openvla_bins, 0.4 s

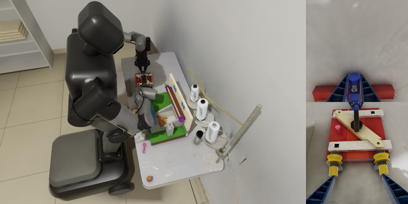R -64 -90 1376, -7 -16 99, 100 -7 5, 75. L -82 -252 1517, 0 60 80, 100 -7 5, 17. Camera 1085, 0 -59 -80

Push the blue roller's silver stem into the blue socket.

128 128 128 128 128 127 193 128 131 126 128 128 128 24
